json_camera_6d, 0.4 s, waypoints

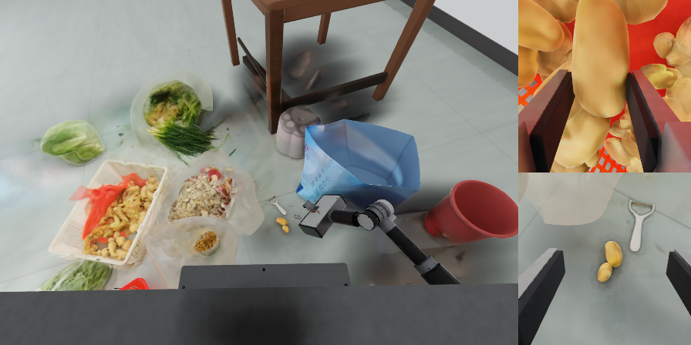R 161 150 858, -43 8 90, 66 -65 37, 50. L -490 570 852, -27 62 74, 96 22 16, 24. Base. Camera 1097, -3 -53 -85
{"right": {"position": [0.161, 0.150, 0.858], "rotation": [-0.611, -0.757, -0.232, 0.662, -0.649, 0.374], "gripper": 0.050}, "left": {"position": [-0.490, 0.570, 0.852], "rotation": [0.064, -0.752, 0.656, 0.961, 0.224, 0.163], "gripper": 0.024}, "base": [0.000, 0.000, 0.000]}

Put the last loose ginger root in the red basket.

{"right": {"position": [0.161, 0.150, 0.858], "rotation": [-0.610, -0.757, -0.233, 0.662, -0.649, 0.374], "gripper": 0.050}, "left": {"position": [-0.490, 0.574, 0.862], "rotation": [0.064, -0.749, 0.659, 0.960, 0.226, 0.163], "gripper": 0.037}, "base": [0.000, 0.000, 0.000]}
